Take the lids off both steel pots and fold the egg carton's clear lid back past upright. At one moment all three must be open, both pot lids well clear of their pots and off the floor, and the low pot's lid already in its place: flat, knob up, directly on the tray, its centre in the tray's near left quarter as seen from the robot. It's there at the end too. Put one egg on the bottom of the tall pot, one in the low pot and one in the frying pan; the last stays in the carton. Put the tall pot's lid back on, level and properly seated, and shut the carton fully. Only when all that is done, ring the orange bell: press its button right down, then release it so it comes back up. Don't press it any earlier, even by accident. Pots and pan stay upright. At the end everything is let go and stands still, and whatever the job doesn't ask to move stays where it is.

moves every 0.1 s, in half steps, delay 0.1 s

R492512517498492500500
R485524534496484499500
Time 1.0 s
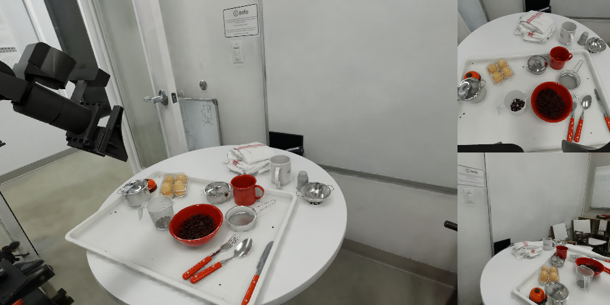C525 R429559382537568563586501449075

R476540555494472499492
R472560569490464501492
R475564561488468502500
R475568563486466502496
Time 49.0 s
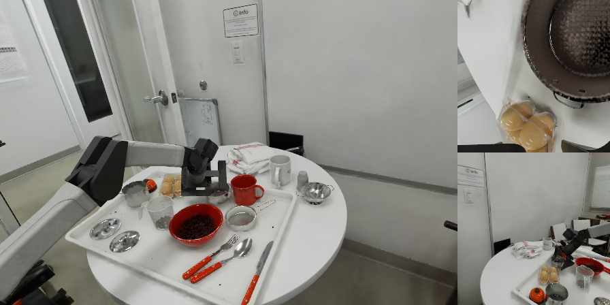C525 R444624452478570568497569428073

R476504513497498495500
R478504513
R478504513497498495500
R478504513
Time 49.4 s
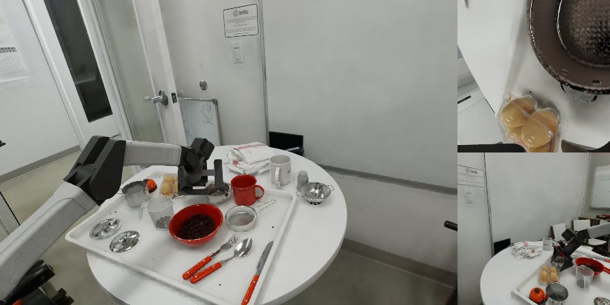C525 R441624453477570567498569428073

R484504510
R493502507
R499488510501502494500
R502472512503502492500
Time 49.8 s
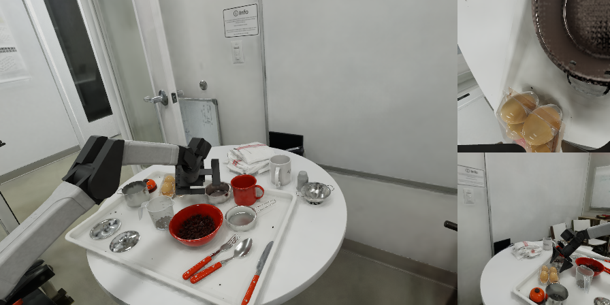C525 R439624454476570567499569427073

R504458515505502491500
R506444517508502489500
R506444517508502489500
R504444517508502489500
R504444517508502489500
R504446517508502489500
R504446517508502489500
R506444517508502489500
R504446517507502491500
R504454513507502493500
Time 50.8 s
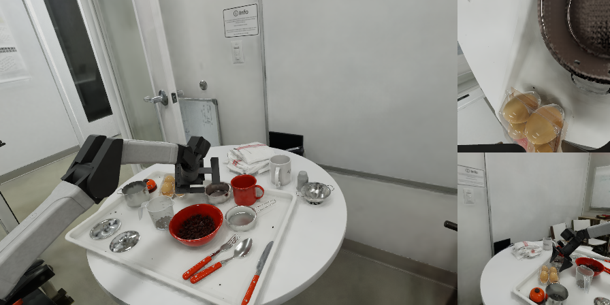C525 R439621455478570568501570428073

R503472508
R504492503
R502512498
R500520498
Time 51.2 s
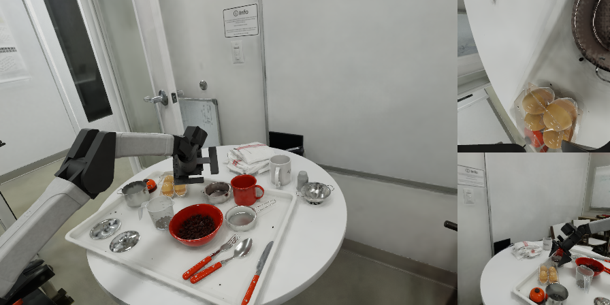C525 R439615457480569570503572430073

R500518498
R500518498
R498518498
R498516498
R500516498
R500514498
R500512498
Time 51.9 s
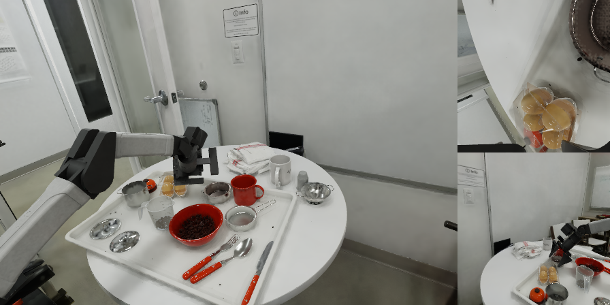C525 R439615457480569570502572430073

R500512498
R500512498
R500512498
R500512498
R498510498
R498510498
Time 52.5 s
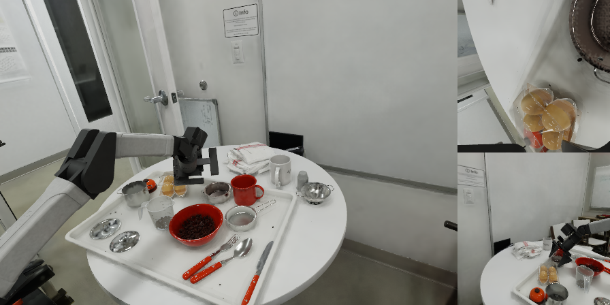C525 R439616457480569570502572430073

R498506500
hold
hold
hold
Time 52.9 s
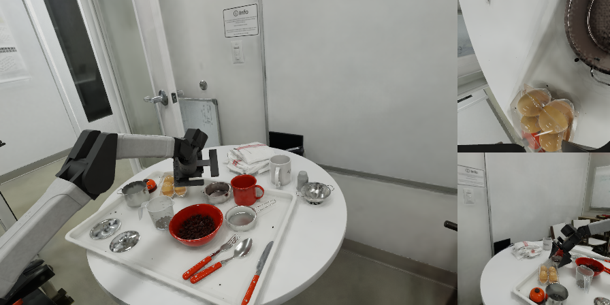C525 R439617456479569569502571430073

R500496500
R500494500
R489496505500498500500
R479496509500496500500
R472490514502494500500
R465484517504492501500
R468472524506494501500
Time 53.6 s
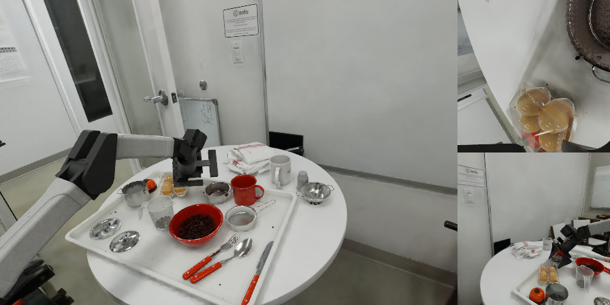C525 R437617457478569569503571430073

R474458529508496501500
R483448536510500497500
R486442540509504495500
R490450541506510489500
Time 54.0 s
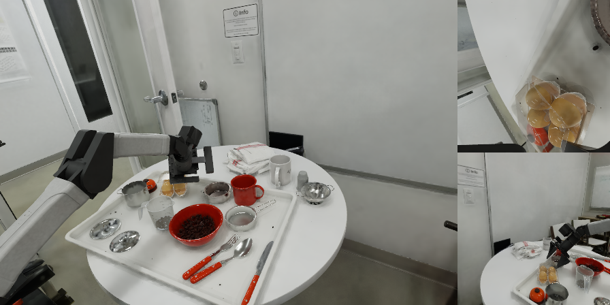C525 R434614460478567570504573431073

R496458544500516484500
R500466540499520482493
R507460539499520480493
R509462534499522482492
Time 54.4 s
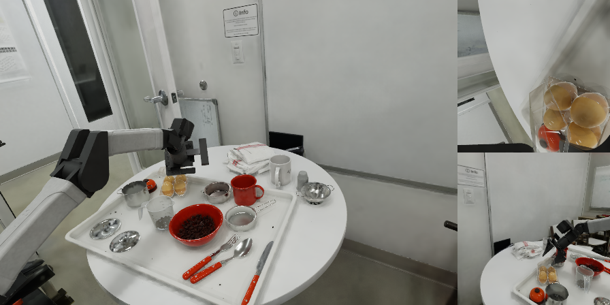C525 R432610467488568572505573432064

R514460530499522480495
R512464528502520484493
R510462528506516487500
R510460532510516489500
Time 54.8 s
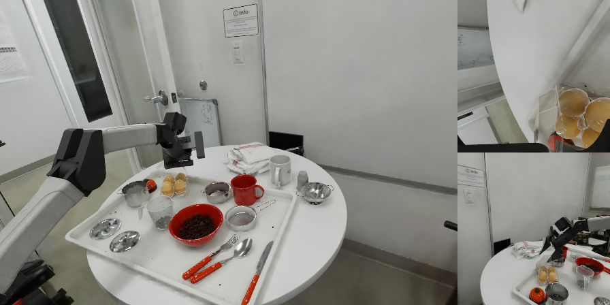C525 R433608471498569572504573431055

R511452538514514488500
R512448542516516484500
R510448544517518482500
R510458542513520480500
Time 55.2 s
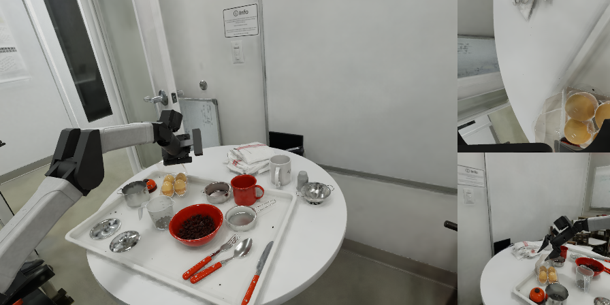C525 R434605475506566575503575433055

R509462538511522479500
R510464532509520481500
R512464530509522479500
R516466527507526477500
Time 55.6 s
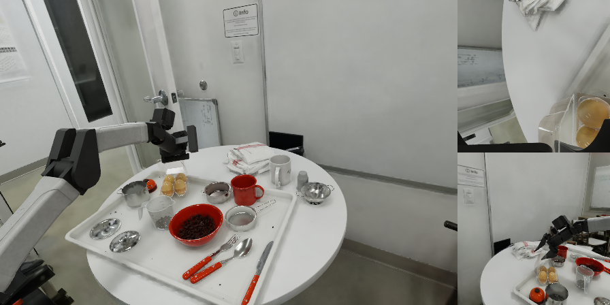C525 R434605478517565574503575434055

R517466525509524479500
R515466522507524479500
R513470520507526479500
R514472514504520482500
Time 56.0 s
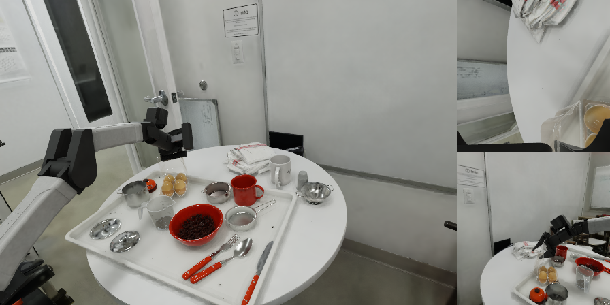C525 R435604481529562573504576435055

R510472512506514487500
R511476508505508493500
R511476506505506495500
R509476505505504495500
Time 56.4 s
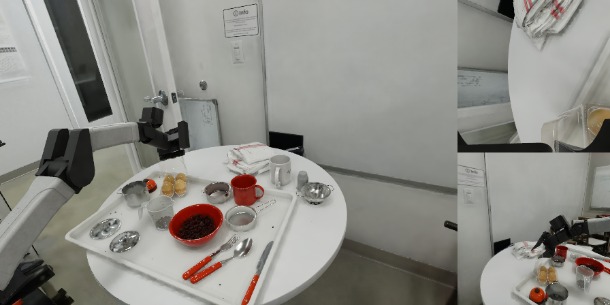C525 R435603482536560571504575434055

R507476507505504495500
R505476507505502497500
R503478507
R499484504
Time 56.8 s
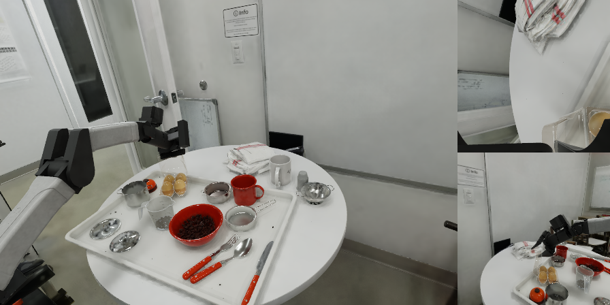C525 R436601482539559571504576435055

hold
R496502499
R496502499
R496502497
R496504497
R496504497
R496504497
R496504497
R498504498
R498504498
R498504498
R498504498
R498504498
R498504498
R498504498
R498504498
R488502502500498500500
R477502507500496500500
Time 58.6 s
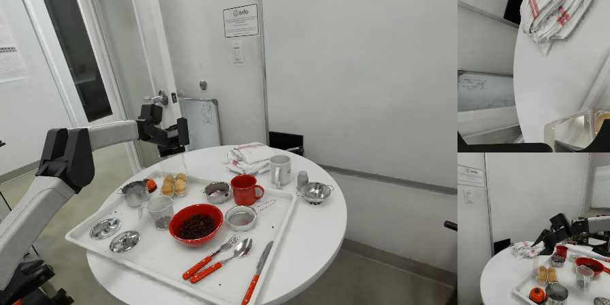C525 R436600483539558572504577436055

R468498510502494500500
R466492513504494499500
R474492511
R482484512506496499500
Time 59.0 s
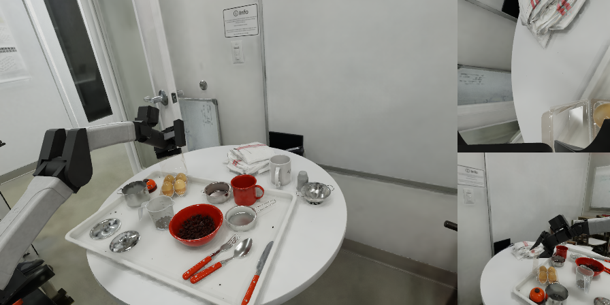C525 R430603483536560572506575435055

R490474513508498497500
R496470514508498497500
R494470515508498497500
R490468517510498497500
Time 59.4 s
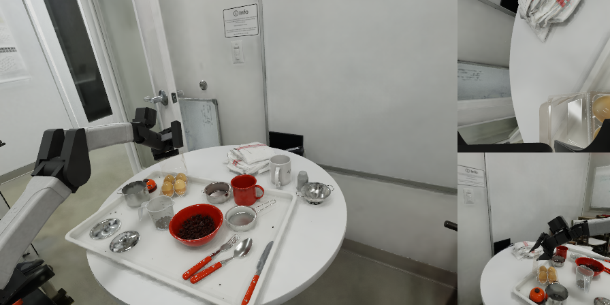C525 R429603484535560572506575434055

R488468516510498497500
R492468515510498497500
R498470514510498497500
R504470513510500497500
